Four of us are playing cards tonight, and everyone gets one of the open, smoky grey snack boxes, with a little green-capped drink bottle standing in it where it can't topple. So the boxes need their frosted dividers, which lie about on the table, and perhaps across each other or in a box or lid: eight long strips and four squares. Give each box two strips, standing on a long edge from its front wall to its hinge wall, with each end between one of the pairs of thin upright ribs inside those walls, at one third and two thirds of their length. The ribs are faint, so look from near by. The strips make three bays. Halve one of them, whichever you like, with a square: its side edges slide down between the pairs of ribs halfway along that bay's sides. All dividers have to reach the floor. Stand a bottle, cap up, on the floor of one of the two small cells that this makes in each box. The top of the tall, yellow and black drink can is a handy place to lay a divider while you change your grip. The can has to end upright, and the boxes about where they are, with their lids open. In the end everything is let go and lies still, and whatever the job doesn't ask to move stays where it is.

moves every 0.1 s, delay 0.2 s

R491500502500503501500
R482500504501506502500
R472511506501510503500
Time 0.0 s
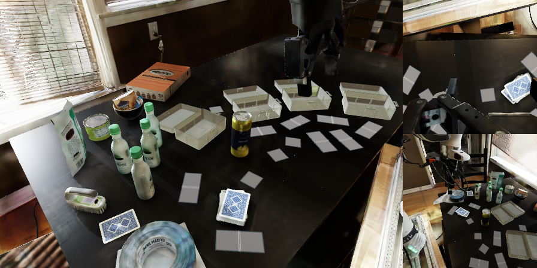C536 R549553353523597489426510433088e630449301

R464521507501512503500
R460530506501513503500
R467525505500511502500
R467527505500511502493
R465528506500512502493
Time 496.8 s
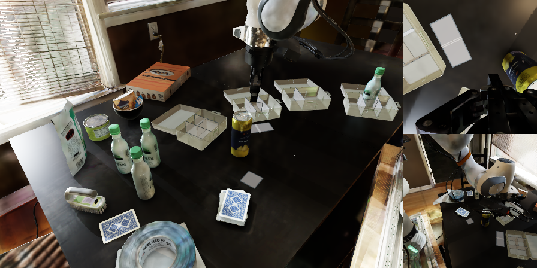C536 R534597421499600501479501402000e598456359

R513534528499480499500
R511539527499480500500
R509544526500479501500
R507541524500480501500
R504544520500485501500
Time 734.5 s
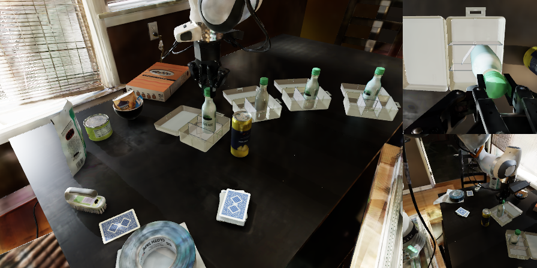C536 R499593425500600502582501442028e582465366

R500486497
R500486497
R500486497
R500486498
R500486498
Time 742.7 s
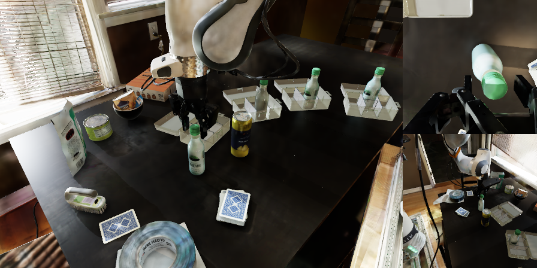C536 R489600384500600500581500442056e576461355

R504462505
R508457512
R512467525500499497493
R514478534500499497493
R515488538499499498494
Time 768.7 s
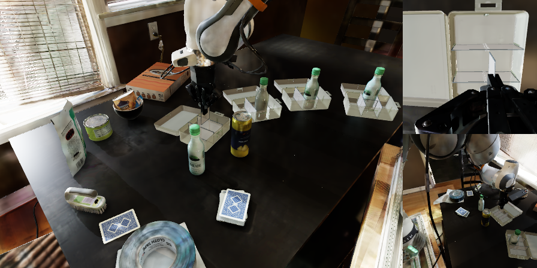C536 R495611426500600502582501442002e576476374

hold
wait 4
R500504500
R500506500
R500506500
R500505500
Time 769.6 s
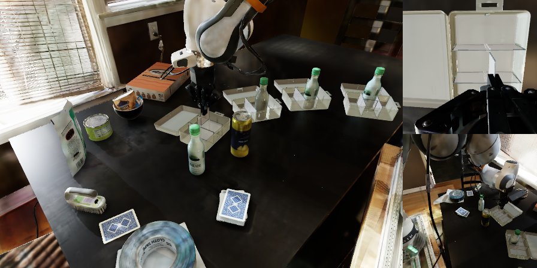C536 R495611426500600502582501442002e575476374

R500503500
R500503500
R500503499
R500503499
R500503499
R500503499
R500502499
R500502499
R500502499
R500502499
R500502499
R500502499
R500499499
R500497499
R500492499
R500487499
R500487499
R501487499
R501487499
R501487499
R501487499
R501487499
R501487499
R502488498
R503491497
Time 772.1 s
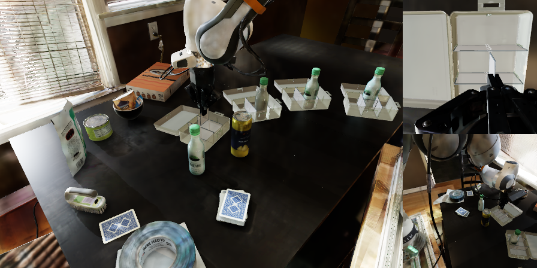C536 R494612427500600503582502442002e575477375

R505495496
R505499496
R504501496
R503502497
R502502497
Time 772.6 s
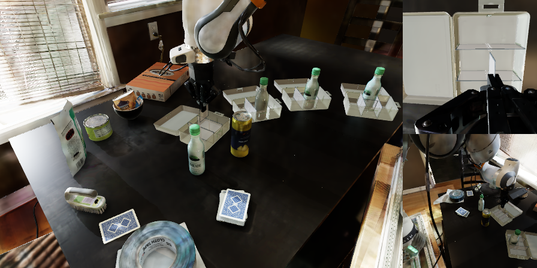C536 R494609427500600503581502442002e576475374

hold
hold
hold
hold
hold
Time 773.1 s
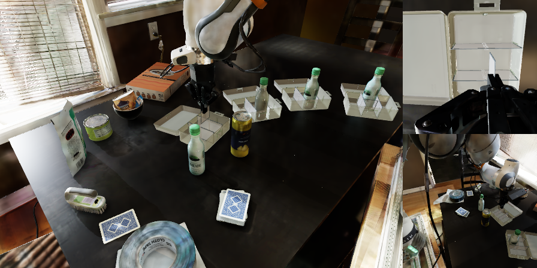C536 R495609426500600502581501442002e576475374

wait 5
R499502501
R499502501
R499503502
R499504502501500501498
R499505502
R499505502
R498504502
R498503503
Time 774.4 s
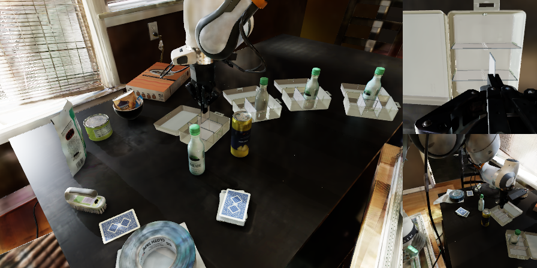C536 R495609426501600501582500442002e576475374

R497503504
R498503503
R499503503
R500503502
R500503502
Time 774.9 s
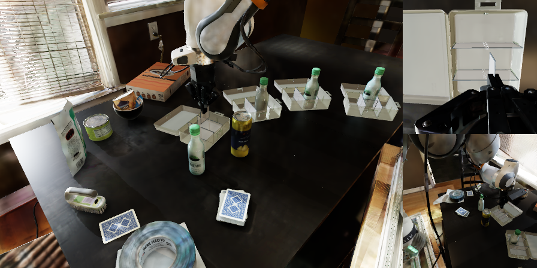C536 R495609426499600502582501442002e576475374

R499502502
R499502501
R498502501
R498501501
R499501501
R498500501
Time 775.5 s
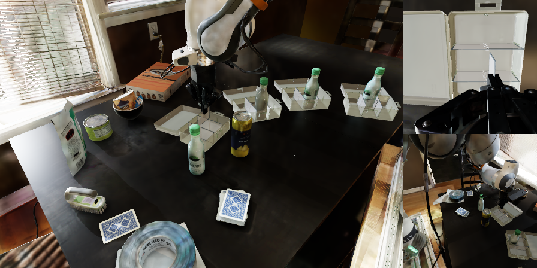C536 R495610426499600502581502442002e576475374

R498500501
R498500501
R498500501
R499500502
R499500502
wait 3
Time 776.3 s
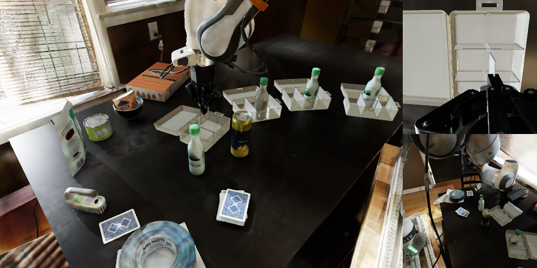C536 R495610426499600502582502443002e576475374

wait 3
R501501500
R501503500
R501503500
R500503500
hold
hold
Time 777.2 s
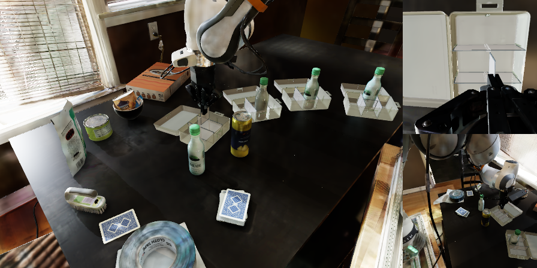C536 R495611427500600502582502442002e576476374

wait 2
R500503500
R500506500
R500506499
R499505500
R499503500
R499503500
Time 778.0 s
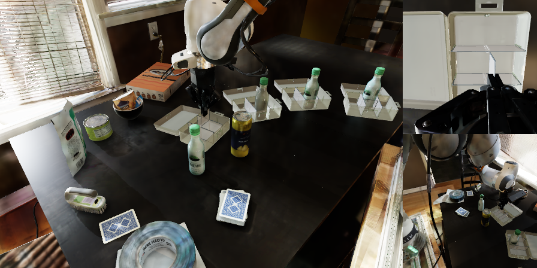C536 R495612426500600502582501442002e575477375

R499503500
R499503500
R499503500
R499503500
R499503499
R500503499
R500503499
hold
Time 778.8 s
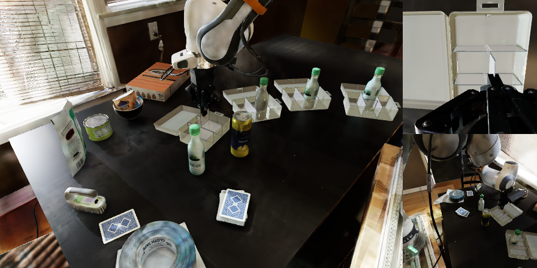C536 R494613427500600503582502442002e575477375

R500495501
R500493501
R500494501
R501495499
R502495499
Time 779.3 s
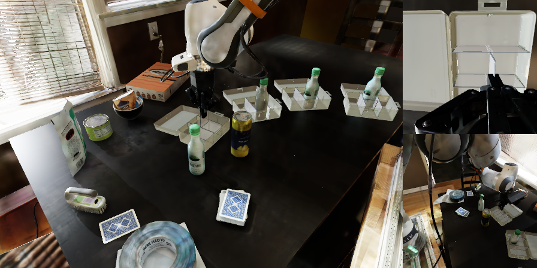C536 R494614427499600502581502442002e575478375

R502496498
R502496498
R503498497
R503499497
R504500497
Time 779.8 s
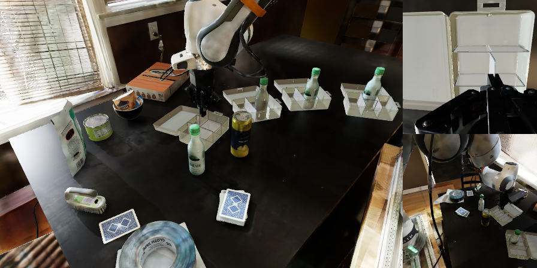C536 R494613427499600503582503442002e575478375

R504500497
R503500497
R503500497
R502500498
R501500498
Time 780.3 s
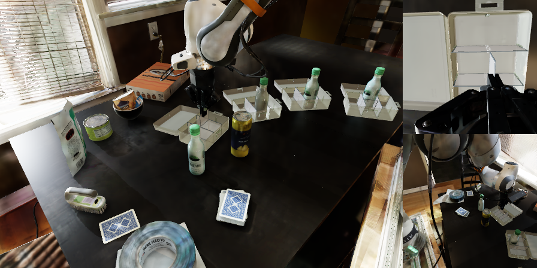C536 R494613427499600503582502442002e575477375

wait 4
R500502500
R500503500
R500503500
R500503500
R500503501
R499503501
R499502501
R499502502
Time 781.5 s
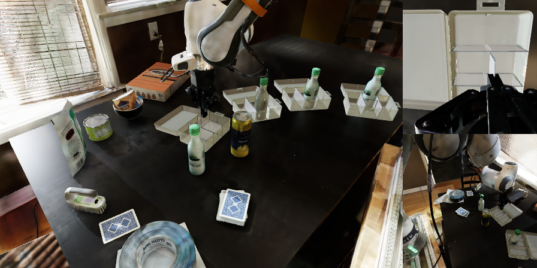C536 R495613426500600502582501442002e575477375

R499502502
R499502502
R499502502
R499502502
R499502501
R499502501
R498502501
R498501501
R498500502
R498500502
R498500502
R497502502
R498504502
R498507502
R498509502
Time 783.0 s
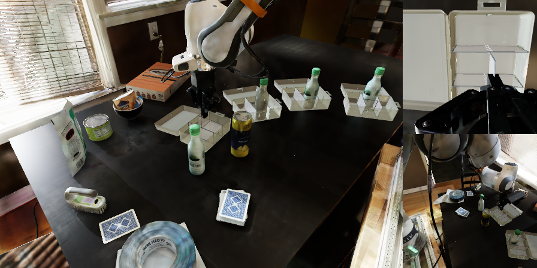C536 R495614426500600502582501442002e575477375

R499511502
R499512503
R499514503
R498514503
R498514503
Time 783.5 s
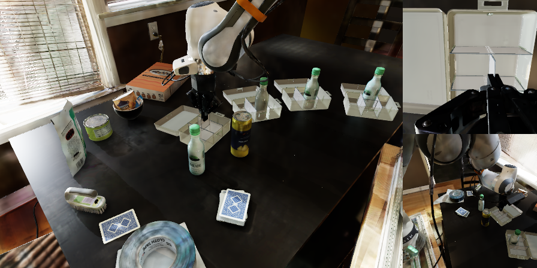C536 R495617426499600502581501442002e574479376

R498513503
R497510503
R497510503
R497510503
R497508503
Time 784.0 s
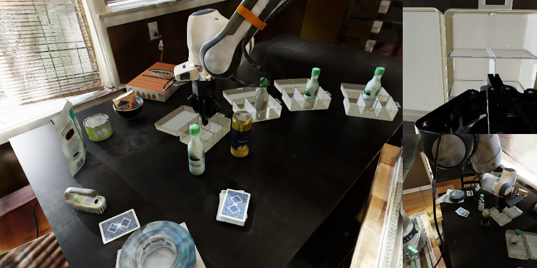C536 R495622426499600501581501442002e574482378

R497508503
R497507503
R497505503
R497504503
R498502503
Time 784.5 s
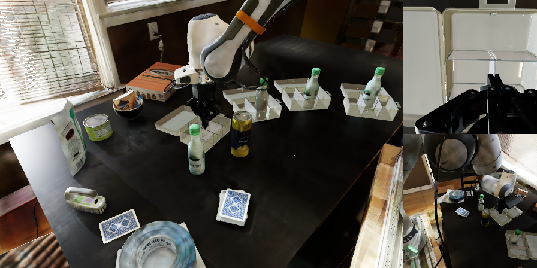C536 R495624426499600501581501442002e573484379

R498501503
R498501503
R498501503
R498501502
R498500501
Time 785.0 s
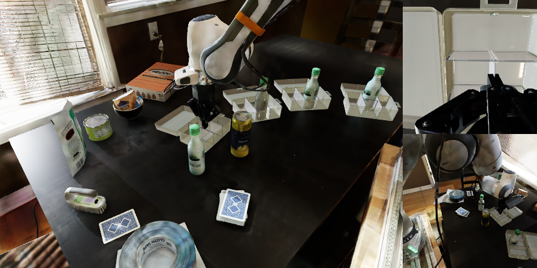C536 R495625426499600501581502442002e573484379

hold
hold
hold
hold
R500500500500500500526
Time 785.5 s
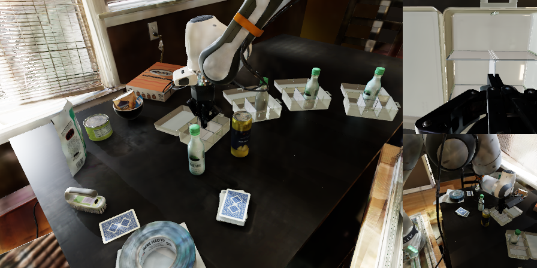C536 R494625426500600503582502442002e571484378

R500500500500500500526
R500500500500500500524
R501500500500501500514
R501500500500501500505
R501500499
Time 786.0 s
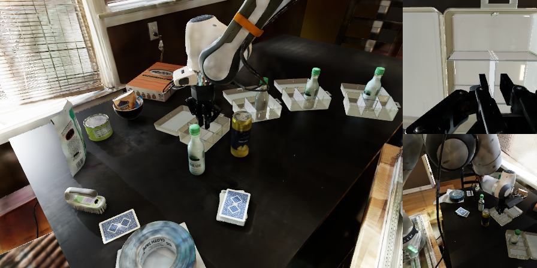C536 R494625427500600503582502442025e571484378

R500500499
R500500499
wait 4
R500497499
R500494499
R501485499
R501476499
R508473500
R516472499
R532478497
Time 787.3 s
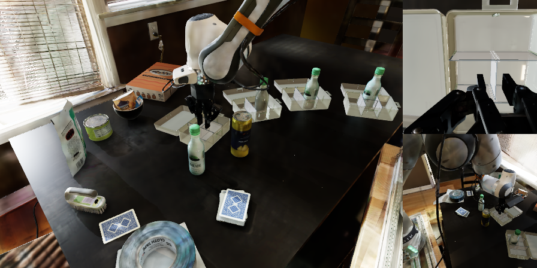C536 R494623427499600504581503442028e572483378

R542485495496500498500
R544489494495500498500
R534491492495499499500
R528491491496499500500
R523491489496498500500
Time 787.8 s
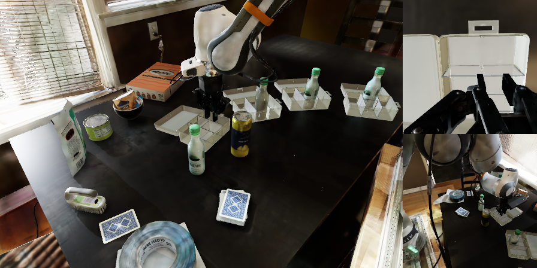C536 R502619431500600504580502440028e576479377

R521490489496498501500
R519490490497498501500
R517490491497499501500
R516491491497499501500
R515491491497499502500
